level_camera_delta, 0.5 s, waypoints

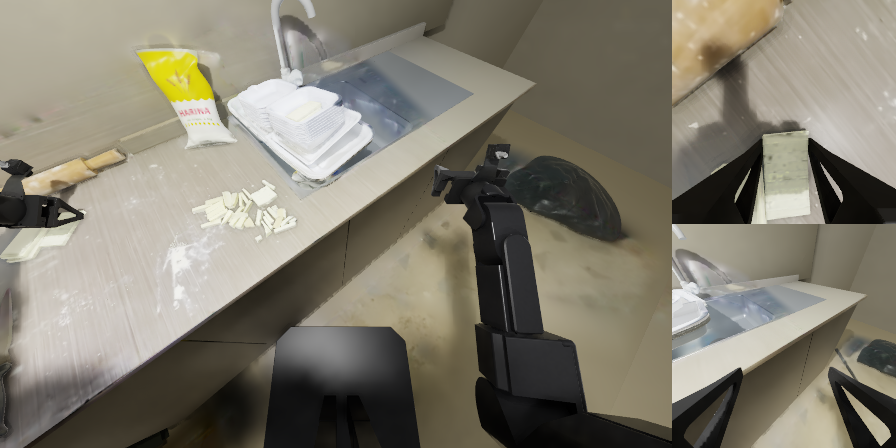R 294 379 368, 1 26 96, 100 0 -1, 99. L -664 447 279, -2 91 42, 100 1 3, 51. Base. Camera 461, 0 87 50, 100 0 0

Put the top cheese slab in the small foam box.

R500500500500500500500 L524470498498501498495 B500500500
